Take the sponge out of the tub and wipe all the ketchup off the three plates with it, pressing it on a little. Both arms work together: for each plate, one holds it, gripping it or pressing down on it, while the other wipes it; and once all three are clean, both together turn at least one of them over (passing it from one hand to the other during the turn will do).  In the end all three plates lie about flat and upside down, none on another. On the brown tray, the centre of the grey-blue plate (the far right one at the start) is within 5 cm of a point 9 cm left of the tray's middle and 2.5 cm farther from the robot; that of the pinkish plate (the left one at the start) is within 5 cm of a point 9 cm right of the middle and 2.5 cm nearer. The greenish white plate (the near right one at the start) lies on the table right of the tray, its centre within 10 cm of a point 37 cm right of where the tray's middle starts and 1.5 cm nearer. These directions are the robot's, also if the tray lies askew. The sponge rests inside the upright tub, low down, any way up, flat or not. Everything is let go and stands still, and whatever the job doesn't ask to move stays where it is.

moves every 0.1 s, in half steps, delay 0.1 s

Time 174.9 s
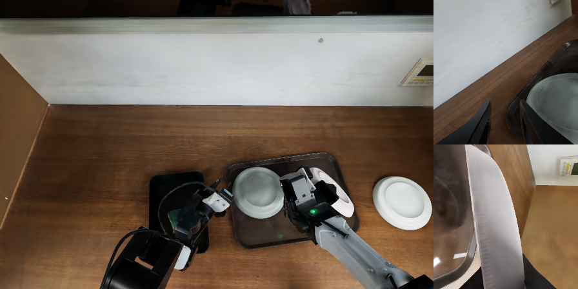C561 R578696321570546554538411526016 L500699328555510583576536446029

R510476489507502481490 L486496497501506503500
R511478488506502483490 L486496497501506503500
R507476490505502485490 L492494494502506501500
R505476491504500488490 L497494492502506501500
R501474494505500491490 L500494491502506501500
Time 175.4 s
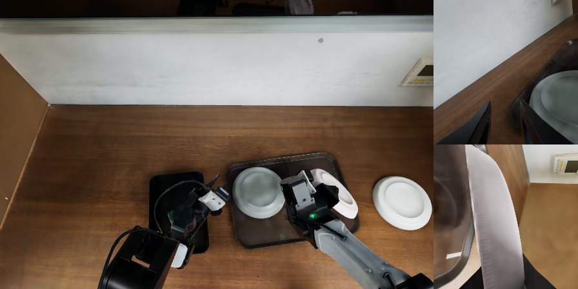C561 R580697320573541554532409524016 L498700329555511583576536446029

R500476496504500493490 L500494491502506501500
R498476495505500494490 L500494491502506501500
R498476495505500494490 L499494493
R500478496505500496490 L499494493
R499482497 L499496493
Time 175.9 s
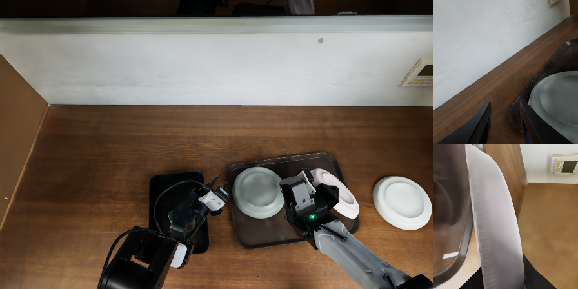C561 R580695319574538555530408523016 L498699329556510582575537444029

R501490498 L499502493
L498504495
L499504497
hold
hold
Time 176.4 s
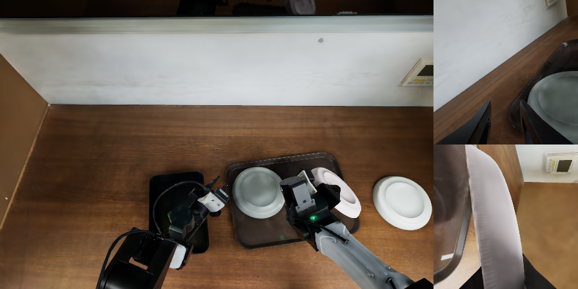C561 R580694319575537555530407522016 L498699328557510581574537444029

R499510502
R498522504
R497542505
R496562507
R496568503495500497490
R498564499491500495490
R500542500493500496490
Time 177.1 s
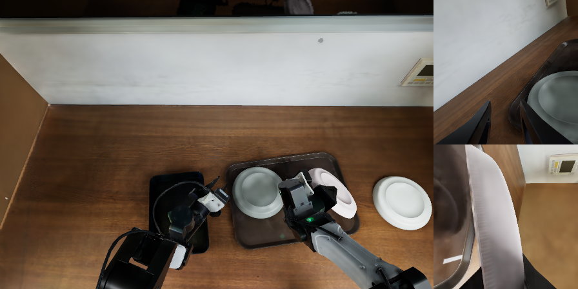C561 R579701320574536556530407520016 L498699328557510581574537444029

R500528500
R498522499496500500540
R498524499496500500540
R494528495492500503531
R488534492491500504500
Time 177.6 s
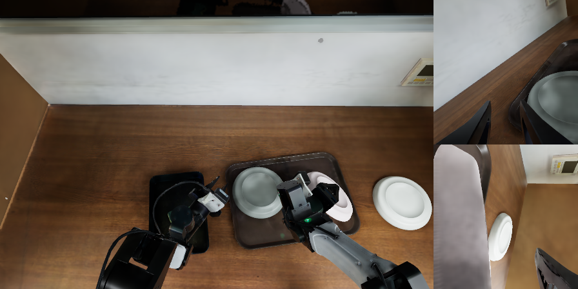C561 R579702320574537556530407521057 L498699328557510581574537444029

R480546487491500509500
R469554486493500514500
R462566483491500518500
R455572484494500521500
R454574485494502524500
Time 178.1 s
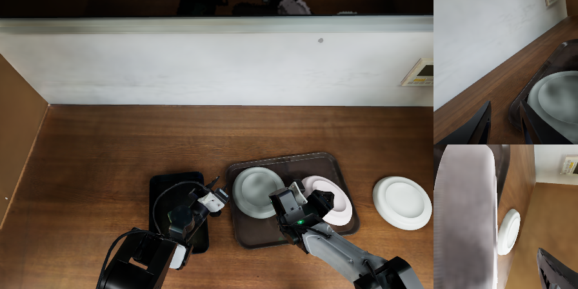C561 R575709314573542553531410529058 L498699328557510581574537444029

R454574485494504524500
R454568485497504523500
R451560486501504521500
R451546482500504518500
R451534482502504514500
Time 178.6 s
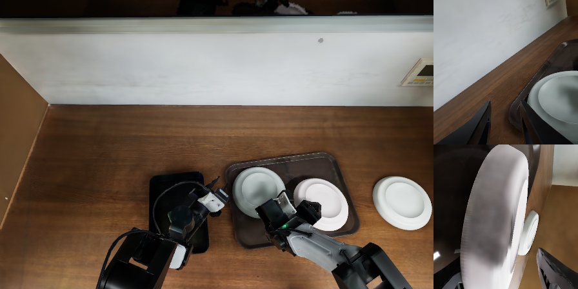C561 R567719309570549552536413533058 L498699328557510581574537444029

R451516482503506513500
R451504482504506513500
R455482486506508514500
R459462488506508514500
R467440494506508514500
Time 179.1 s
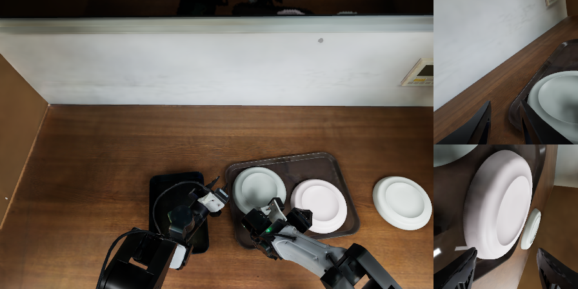C561 R560715303570549551534413536058 L498699328557510581574537444029

R472422502509508518500
R478428507511506519500
R482444509510506516500
R487474504503504513500
R487494504502504510500
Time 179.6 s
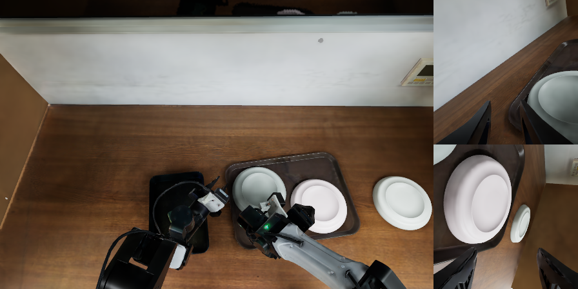C561 R558701303570550552538413532058 L498699328557510581574537444029

R489502503502504510500
R489502503500504509500
R489502503500504509500
R488504505500504509500
R490506502500502509500
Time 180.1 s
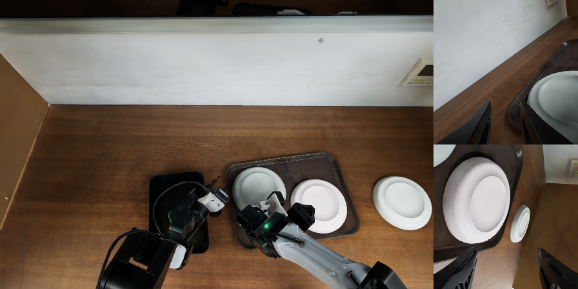C561 R557701303569550552540414531058 L498699328557510581574537444029

R496508500
R498506499
hold
hold
hold
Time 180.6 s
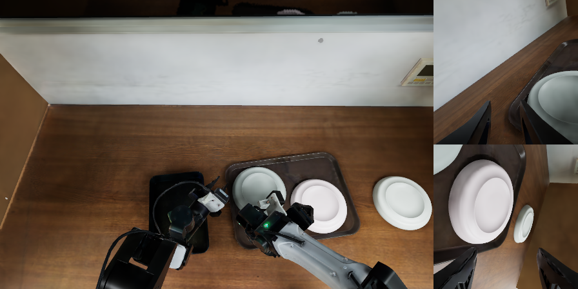C561 R557701303568553551542415532058 L498699328557510581574537444029

hold
hold
hold
hold
hold
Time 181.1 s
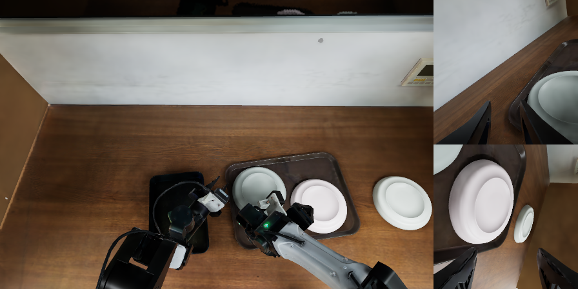C561 R557701303568553551542415532058 L498699328557510581574537444029

hold
hold
hold
hold
hold
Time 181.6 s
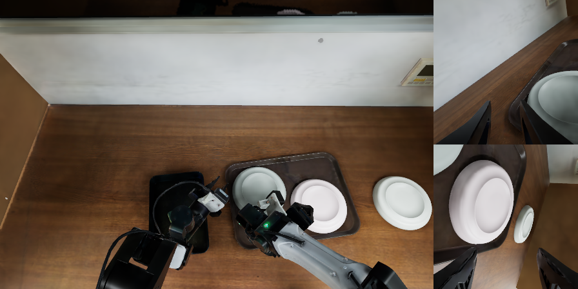C561 R557701303568553551542415532058 L498699328557510581574537444029

hold
hold
hold
hold
hold
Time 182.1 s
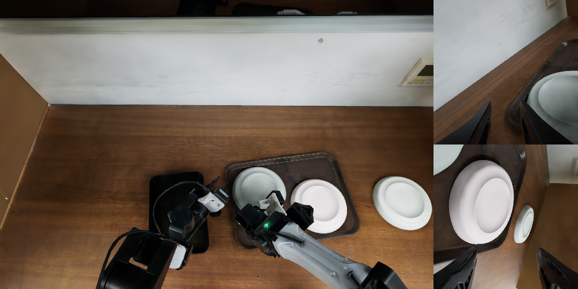C561 R557701303568553551542415532058 L498699328557510581574537444029

done
